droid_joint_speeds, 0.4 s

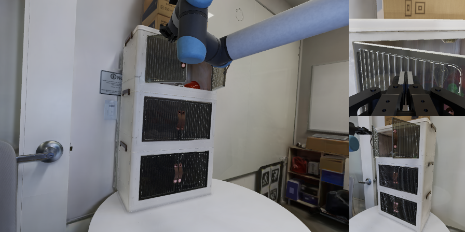R joints -167 -67 75 -188 -123 0, 742 174 749, 94 -34 -1, -34 -94 0, 1. Camera 148 546 456, 83 -56 -2, -56 -83 6

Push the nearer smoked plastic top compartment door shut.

[-0.14, 0.00, -0.01, 0.01, 0.26, 0.00, 1.00]
